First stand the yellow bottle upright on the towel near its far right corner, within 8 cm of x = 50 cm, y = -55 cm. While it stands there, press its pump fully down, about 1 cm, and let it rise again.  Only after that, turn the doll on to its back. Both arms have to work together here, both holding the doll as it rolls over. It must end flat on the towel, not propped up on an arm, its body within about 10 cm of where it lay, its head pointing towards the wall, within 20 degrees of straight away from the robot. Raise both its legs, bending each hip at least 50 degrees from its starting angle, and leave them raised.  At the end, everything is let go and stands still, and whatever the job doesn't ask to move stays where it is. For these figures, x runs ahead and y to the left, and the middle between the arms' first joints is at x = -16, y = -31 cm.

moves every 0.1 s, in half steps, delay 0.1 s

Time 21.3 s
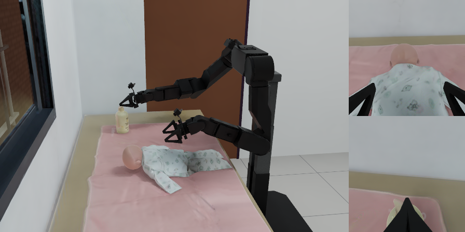C520 R418662750406526476475499597000e527643803 L486665640407534488487500599099e603678644

R528596487502500482500
R529600489504500482500
R529600489504500482500
R529602489504500480500
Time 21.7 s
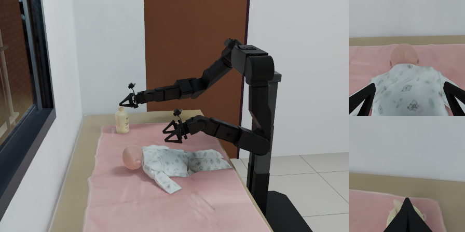C520 R418662750406524476475499597000e528644803 L486665640407534488487500599099e603678644

R530600487502500478500
R529600489502500478500
R529600489504498480500
R529600489504498480500
R529600491504500480500
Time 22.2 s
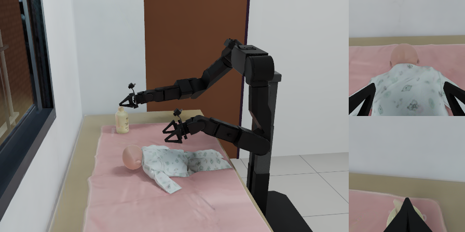C520 R418662750406524475475499597000e528644803 L486665640407534488487500599099e603678643

R531600491504500480500
R523560493504500484500 L512498501483516490500
R517518494503500488500 L522494502468532482500
R511480493500498496500 L527480491458536483500
R503440494500498504500 L530478497458536483500
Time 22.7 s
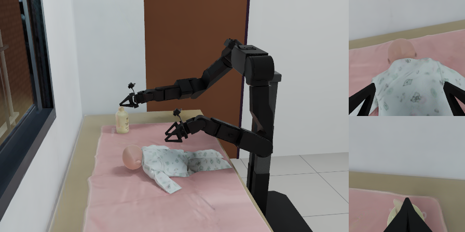C520 R419661749407527476475500597000e528643804 L490666639410544496505519598099e604674631

R527438479502490500514 L529480509462538484500
R553448456503480494509 L528480505462538484500
R576464434503472492514 L526478503460538483500
R587484425501470490508 L522474502460538483500
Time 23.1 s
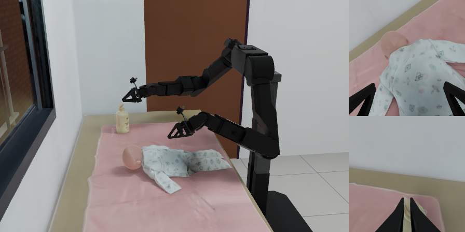C520 R425653747410531471468498595010e529641807 L496666640418557505532538587099e604666614

R591512422501472488513 L524476505462540484500
R591530424503476490509 L522478502459538485500
R583540421503478492512 L524482503460538483500
R580544418501478494508 L523482509462540482500
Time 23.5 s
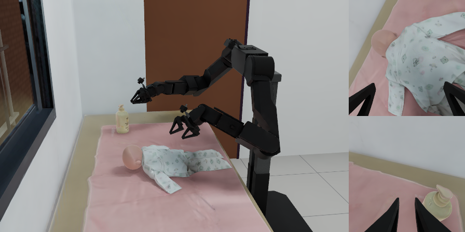C520 R442655731419538455451499587027e532642810 L502664640432573508563552557099e597653596

R576548418500478496512 L522484504460538483500
R577550410500478496508 L522488504460538483500
R580550402499478494512 L525492509462538482500e439422453
R580546400499478494508 L523492509462538482500e433416456
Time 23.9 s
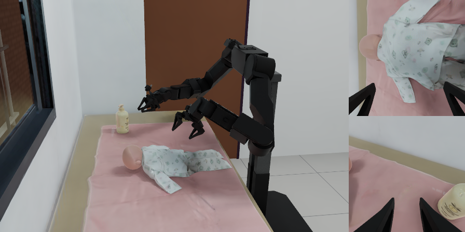C520 R452663721424541449443497582039e534646808 L507663641444583504580553527099e588642587

R579546406498478496512 L528494505460540481500
R579546408498478496508 L527496511464542482500
R579546410499478494512 L541506525474548485500e451442484
R581544409499478494508 L547512526479550490500e466442482
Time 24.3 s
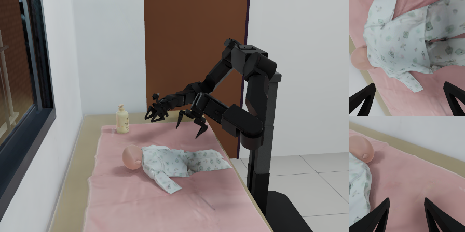C520 R466672704434543439431498572056e535652801 L514663644457590498589542484099e575629582

R579544410498480496511 L560518523475554489500
R581548409499480494508 L558524541481554488500
R581550411501480492512 L554528552483554488500
R578548412501480494509 L552528556485556488500e433484521
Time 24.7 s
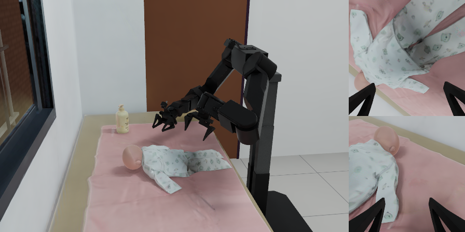C520 R480679689443544430422498562070e535656795 L525668648465593496579528446099e567623582

R548536447500488496505 L554528556485558486500e425476524
R523522476501496494500 L550524542479558490500
R507512493 L558530555484556484500
R505508493 L558530555485556486500
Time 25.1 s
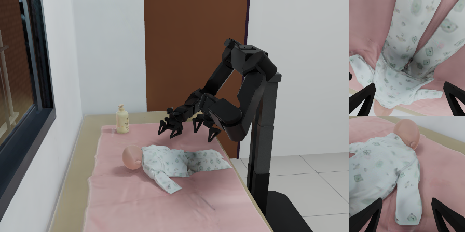C520 R486683683448545428419499558074e536658790 L536675658474596496554512417099e553621589

R507506493 L553526548483558488500
R507506493 L555528547483558488500
R507504491 L531514530491536493500
R507504493 L513502512498512498500e476492519
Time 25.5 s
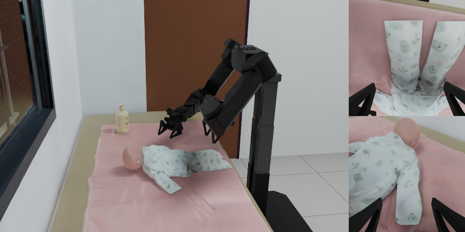C520 R486683682448545428419499558074e536658790 L544680666480598495526500403099e539621599

R504502496 L500498496
L500496496
L502498496
L502498496
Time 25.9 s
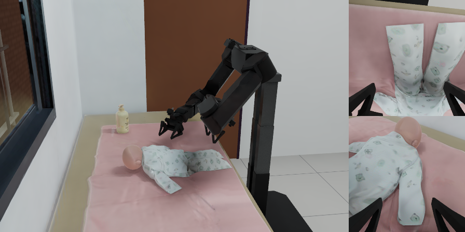C520 R487683682448545427418500558074e536659789 L545680667480598495523500403099e536620601

L500498496
hold
hold
hold
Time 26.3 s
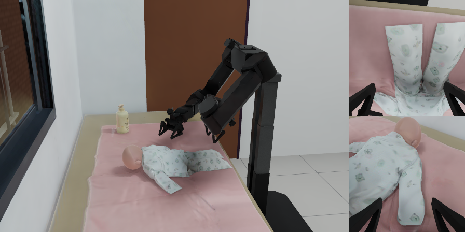C520 R487683682448545427418500558074e536659789 L545680666480598495523500403099e536620601

hold
R489520489500496500500
R478542477500492502500
R474556481
R477548487
R481532490
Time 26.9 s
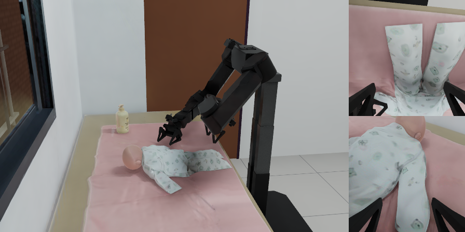C520 R485692679450545426417500556074e536660786 L545680666480598495523500403099e536620601

R487514492
R489510493
R489508491
R489512489
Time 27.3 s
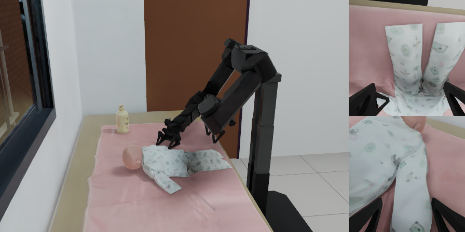C520 R483697678450545426417500556074e536661784 L545680666480598495523500403099e536620601

R491508491
R491506491
R491506493
R491504491
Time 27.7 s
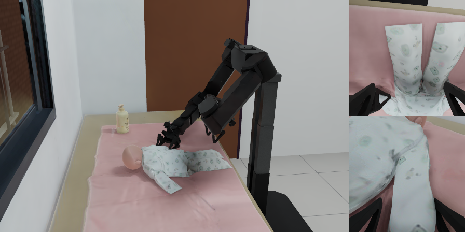C520 R483701678450546426417501556074e536661783 L545680666480598495523500403099e536620601

R493500491
R493498491
R493494493500498502460
R493492495500498502460
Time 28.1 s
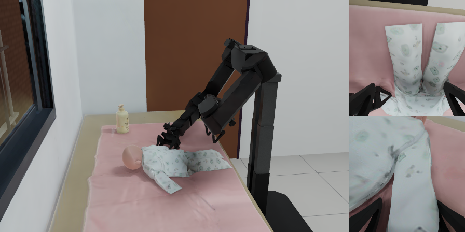C520 R483702677450546426417501556067e536661782 L545680666480598495523500403099e536620601

R493490493500498502468
R493490493500498502482
R493490493500498504485
R493490495500498504486
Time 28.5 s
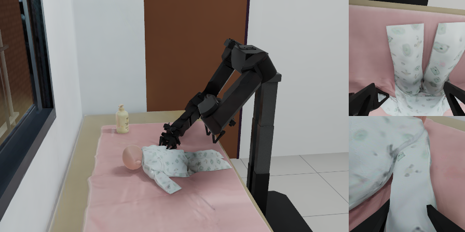C520 R482703677450546426417501556043e536661781 L545680666480598495523500403099e536620601

R494490495500498502486
R496492496
R496492496
R496492498
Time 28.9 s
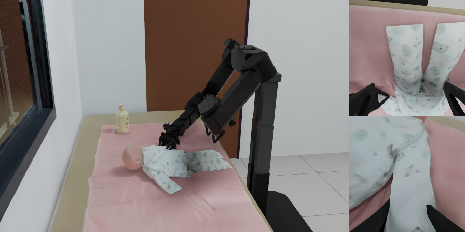C520 R482702677451546426417500555042e534660781 L545680666480598495523500403099e536620601

R496492498
R498494498
R498496500
R498496500
hold
R500488504519502490490
R501478508538502480490
R503460508549500477490
R507458507555500474490
R506460503547500479490
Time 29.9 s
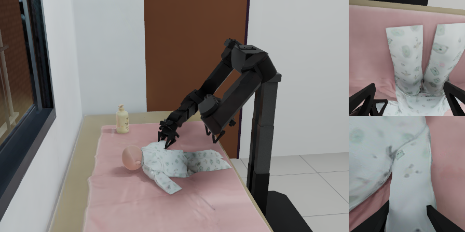C520 R482696678459573445417495555042e527655778 L545680666480598495523500403099e536620601

R504466500540500482490
R506470501540500484490
R502470498540498484490
R498478498534498486490
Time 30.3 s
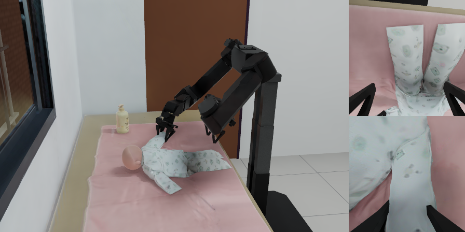C520 R482687678470591471416489553042e516646768 L545680666480598495523500403099e536620601

R498484498529500489490
R500498500517500494490e474462477
R502508502506500497490e485476494
R501510512504500498529
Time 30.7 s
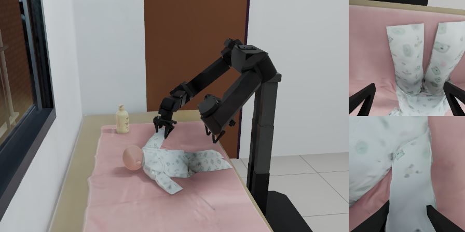C520 R482682676476596485415487551042e510638760 L545680666480598495523500403099e536620601

R503514512502502498529
R503514512502502498520
R503514512
R503512510
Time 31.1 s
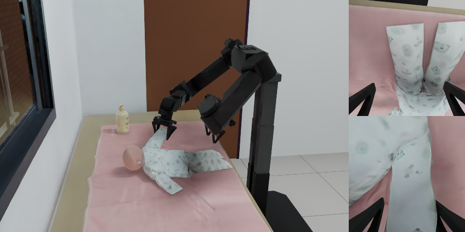C520 R482682676476596485415487550069e509637761 L545680666480598495523500403099e536620601

R503510510
R501508508
R501504508481498512500
R503500506457494523500
R517506514447492526500
R515502506442490530500
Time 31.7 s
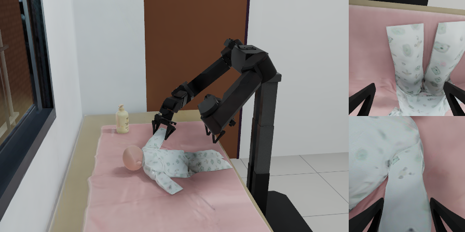C520 R480682676464587466416485552069e513642768 L545680666480598495523500403099e536620601

R516498498440488531500
R510500501442492532500
R507506505444492530500
R506510503444492532500
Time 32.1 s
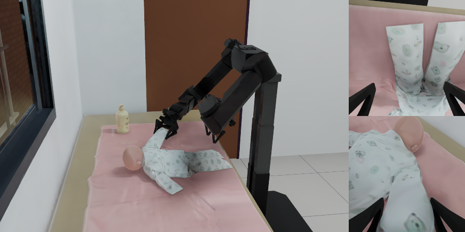C520 R481679674450549429415486550069e524652782 L545680666480598495523500403099e536620601

R497518506451496527500
R491532511459498522500
R489530509468498518500
R488528503474500513500
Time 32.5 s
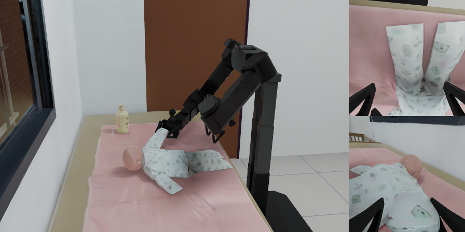C520 R482678674449505414415486550069e532657785 L545680666480598495523500403099e536620601

R495518493485500506460
R504514486496500498460
R503506492498500498460
R501504494500500498460
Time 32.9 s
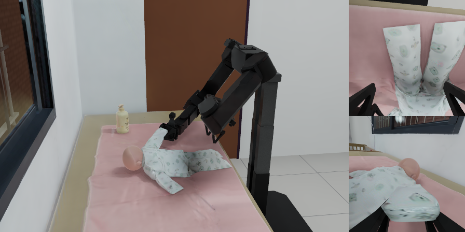C520 R480680674450495414415486551045e533659784 L545680666480598495523500403099e536620601

R501504494500502498460
R501502494498502498460
R503502494498500498460
R501502494
R501502494
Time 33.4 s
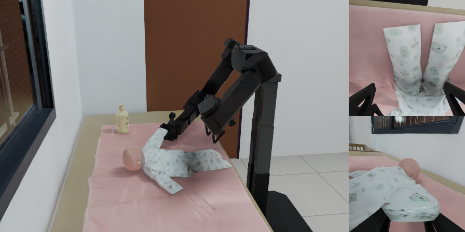C520 R480680674449495414415487551043e533659783 L545680666480598495523500403099e536620601

R502502496
R502502496
R502502496
R502502496
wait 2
R501482494506500497490
R499464488513500493490
R498432482515498494490
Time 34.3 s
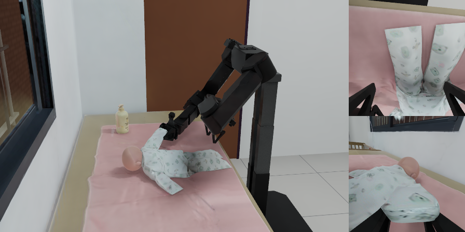C520 R480680673448500415415487552043e533659783 L545680666480598495523500403099e536620601

R495410475517496492490
R493398473517496494490
R496384467512496499490
R501400472500496504490
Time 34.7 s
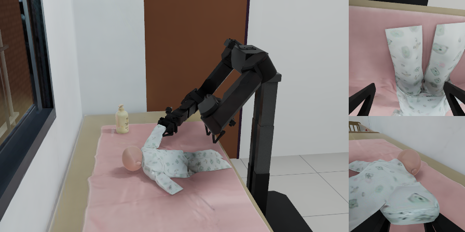C520 R479675670448524418415488551042e529656782 L545680666480598495523500403099e536620601

R501412476487494511490
R502434484489494511490
R500438486489496509490
R499438488489496509490
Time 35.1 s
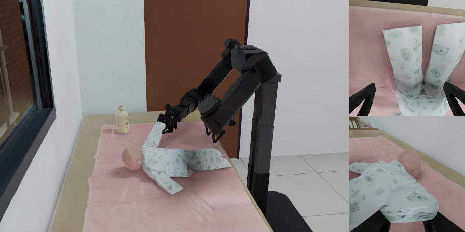C520 R479671669448526419415488550042e526654781 L545680666480598495523500403099e536620601

R502438486489496509490
R499442488491496509490
R497458492493498507490
R496478498
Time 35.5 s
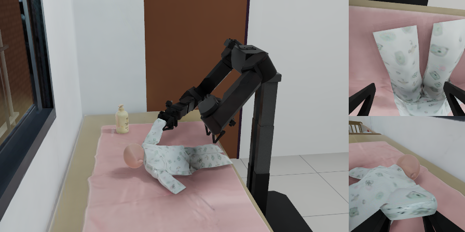C520 R479665667449522417414486549042e525653781 L545680666480598495523500403099e536620601

R498490500
R500496500
hold
hold
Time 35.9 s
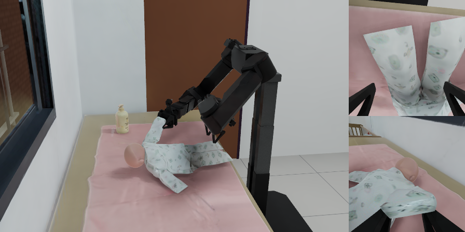C520 R479663667449520416414486549041e525653781 L545680666480598495523500403099e537620601

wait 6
L499512512506496503500
L500526522513490506500
L509536531518486502500
L511538527518486502500e531538495
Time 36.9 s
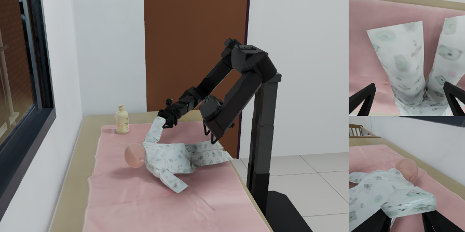C520 R479663667449520416414486549041e525653781 L545683670475597501526508404099e540625600

L502546520510490501500e512520503
L506546505
L506550505
L512538503499498494500
